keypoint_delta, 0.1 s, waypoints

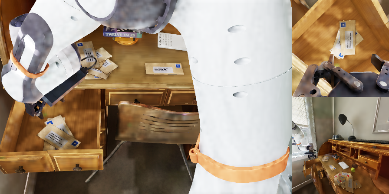R -236 693 503, 0 100 0, -56 0 -83, 87. Camera 713, 9 76 64, 99 -11 0

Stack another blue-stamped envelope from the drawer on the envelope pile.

R492534495500500505498500496
